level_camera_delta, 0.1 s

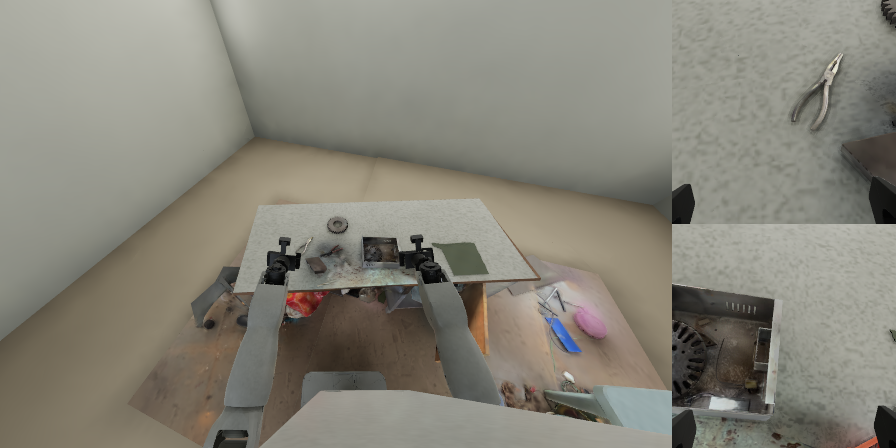R 342 728 434, 8 61 78, 98 -17 3, 89. L -218 743 427, -8 64 77, 99 15 -2, 89. Base. Camera 956, 0 77 63, 100 -1 0

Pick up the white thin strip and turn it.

B509500509
